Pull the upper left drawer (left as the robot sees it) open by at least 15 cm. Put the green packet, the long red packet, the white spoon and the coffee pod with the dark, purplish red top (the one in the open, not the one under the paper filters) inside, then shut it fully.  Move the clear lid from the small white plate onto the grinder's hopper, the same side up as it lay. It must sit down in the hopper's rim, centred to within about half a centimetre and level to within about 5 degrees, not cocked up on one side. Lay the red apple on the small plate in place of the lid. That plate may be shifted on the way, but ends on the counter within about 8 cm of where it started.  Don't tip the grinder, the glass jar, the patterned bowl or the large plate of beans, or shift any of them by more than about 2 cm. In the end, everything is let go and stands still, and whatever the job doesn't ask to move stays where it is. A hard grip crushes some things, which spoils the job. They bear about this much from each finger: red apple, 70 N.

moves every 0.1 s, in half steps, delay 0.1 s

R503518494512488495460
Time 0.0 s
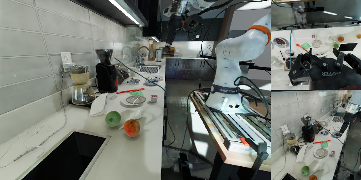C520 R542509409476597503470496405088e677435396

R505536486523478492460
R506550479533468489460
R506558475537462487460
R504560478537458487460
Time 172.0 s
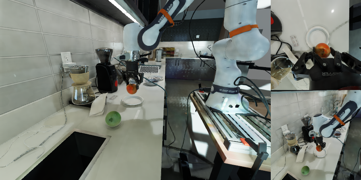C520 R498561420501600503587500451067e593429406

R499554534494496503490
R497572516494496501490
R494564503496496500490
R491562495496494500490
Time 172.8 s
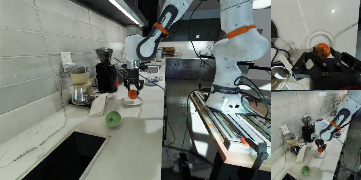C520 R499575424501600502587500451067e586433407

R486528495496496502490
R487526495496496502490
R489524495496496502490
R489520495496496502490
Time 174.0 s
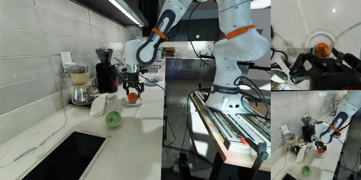C520 R498579423500600502588500452088e583435407

R494512497
R494508499
R494504501
R496500500
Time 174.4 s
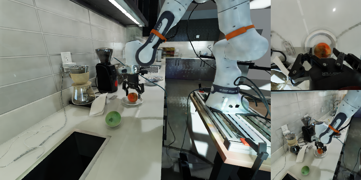C520 R498581423500600501588500452088e582436407

hold
hold
hold
hold
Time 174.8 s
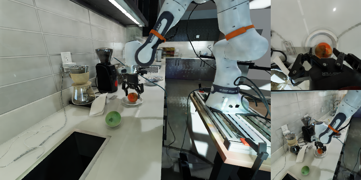C520 R497581423500600500588500452088e582436407

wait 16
R504472500
R504444500
R504418500
R504402502
R506390503
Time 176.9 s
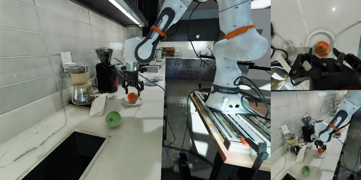C520 R497571422501600499588499452088e588432407

R506386503
R506374503
R502362504
R501396506
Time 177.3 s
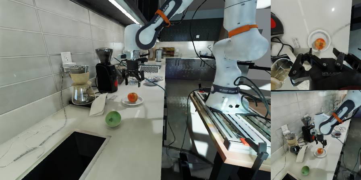C520 R498556422501600498588499453088e596428408

R499436506
R501476508
R501500508
R499508508
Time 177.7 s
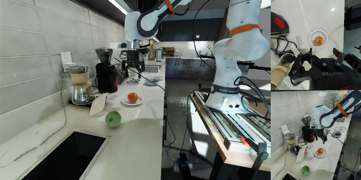C520 R498547422500600498588499453088e602425408

R499506508
R497506506
R496504504
R494504503
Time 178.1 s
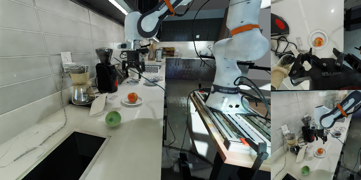C520 R498548423501600500588499452088e602425408

R494502503
R494500503
R494498503
R492498501
R494498501
R494500501
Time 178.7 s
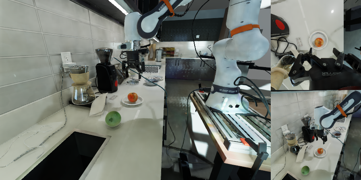C520 R498548423501600500588500452088e601425408

hold
hold
hold
hold
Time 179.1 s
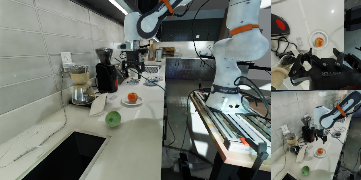C520 R498548423500600501588500452088e601425408

hold
hold
hold
hold
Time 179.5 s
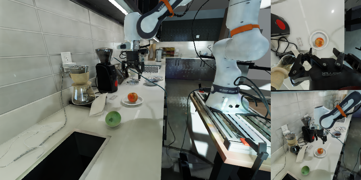C520 R498548423500600501588500452088e601425408

hold
hold
hold
hold
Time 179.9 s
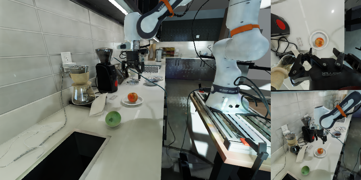C520 R498548423500600501588500452088e601425408

done
